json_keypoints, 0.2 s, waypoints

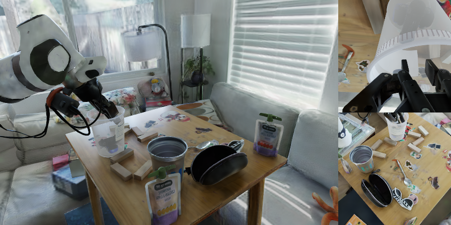R 462 145 108, 50 -1 -87, 2 100 0, 31. Camera 128 -458 398, 64 66 -38, 71 -70 -3
{"arm": {"points": [402.1, 146.0, 212.1, 461.4, 118.8, 108.2, 462.4, 170.2, 108.0]}}

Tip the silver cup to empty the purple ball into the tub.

{"arm": {"points": [400.7, 145.0, 213.7, 459.4, 118.1, 109.3, 460.5, 170.0, 109.4]}}
